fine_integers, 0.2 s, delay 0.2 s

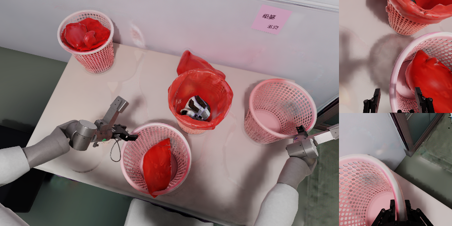R 629 -481 253, 62 -35 -70, -72 -60 -35, 17. L 421 250 305, 41 -36 -84, -40 -89 19, 64. Camera 153 9 1256, 38 10 -92, 25 -97 0
62866,-48053,25251,-25273,14119,-12195,1743,42104,25006,30504,27111,-5036,6977,6359

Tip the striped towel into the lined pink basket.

62822,-48051,24366,-25242,14016,-12215,0,42109,25031,30499,27118,-5027,6962,6492
